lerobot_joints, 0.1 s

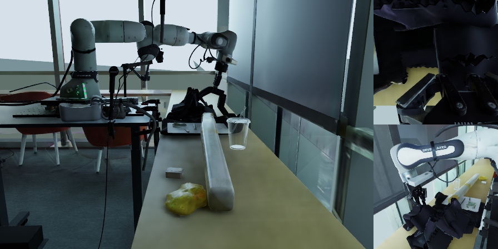R joints 14 89 61 -11 -58 79 25, 675 256 173, -28 -5 -96, 1 100 -5, 31. Camera 512 -1566 365, 0 98 -22, 100 0 0
{"j1.pos": 13.8, "j2.pos": 89.4, "j3.pos": 61.3, "j4.pos": -11.3, "j5.pos": -58.3, "j6.pos": 79.2, "j7.pos": 24.8, "grip.pos": 35}

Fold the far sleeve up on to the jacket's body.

{"j1.pos": 6.3, "j2.pos": 88.1, "j3.pos": 67.6, "j4.pos": -22.3, "j5.pos": -60.7, "j6.pos": 80.2, "j7.pos": 26.5, "grip.pos": 0}
